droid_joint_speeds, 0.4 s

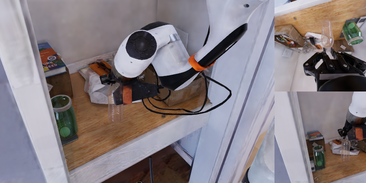R joints 16 -7 0 -144 -79 158 102, 537 136 257, 65 -18 -74, 26 97 -1, 28. Camera -81 509 756, 64 -48 -60, -60 -80 0

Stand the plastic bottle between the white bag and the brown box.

[-0.04, 0.30, -0.09, 0.35, 0.09, 0.20, -0.32, 1.00]
